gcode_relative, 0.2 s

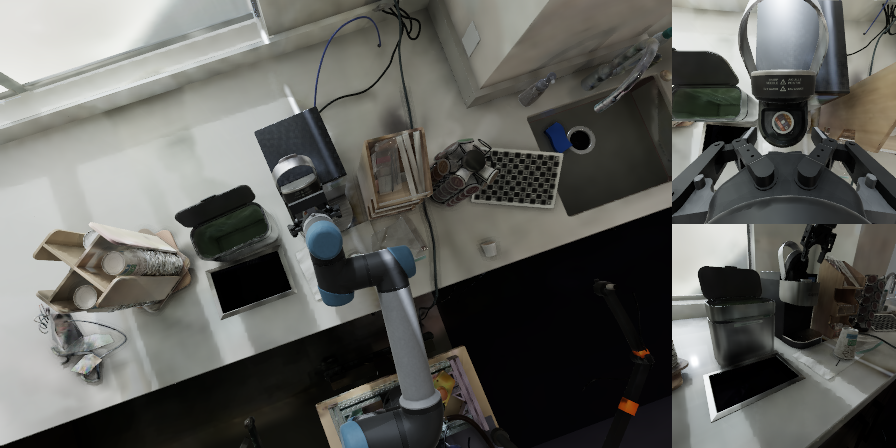R 702 64 371, 34 2 -94, 5 -100 0, 85. Camera 534 61 1531, 11 -4 -99, -35 -93 0

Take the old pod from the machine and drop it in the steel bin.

G4 P0
